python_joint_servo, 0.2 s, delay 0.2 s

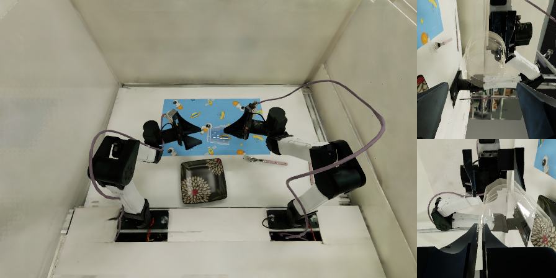R joints 17 95 43 45 -58 84, 310 -38 206, 26 96 -7, -2 -7 -100, 6. L joints -11 101 33 67 61 -90, 309 80 167, 32 -95 -1, 3 0 100, 95. Camera -111 43 853, 50 -1 -86, -1 -100 0
right.servo_j([0.305, 1.654, 0.749, 0.785, -1.004, 1.472])
right.gripper.move(0.006)
left.servo_j([-0.184, 1.762, 0.573, 1.171, 1.065, -1.571])
left.gripper.move(0.095)

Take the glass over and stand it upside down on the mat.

right.gripper.move(0.000)
left.servo_j([-0.242, 1.772, 0.583, 1.173, 1.001, -1.571])
